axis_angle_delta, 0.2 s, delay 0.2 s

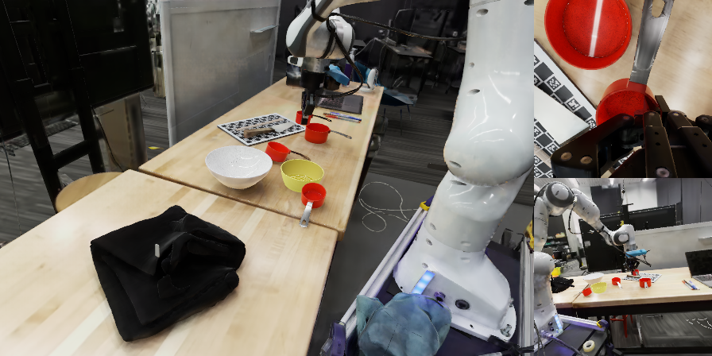R 514 -297 93, 3 0 -100, -64 77 -1, 5. Camera 35 587 469, 48 -70 -53, -79 -61 8

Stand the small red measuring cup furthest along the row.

position: 1.4 -7.6 -0.3; rotation: 0.53 -0.72 -0.45 7.5; gripper: 0.0
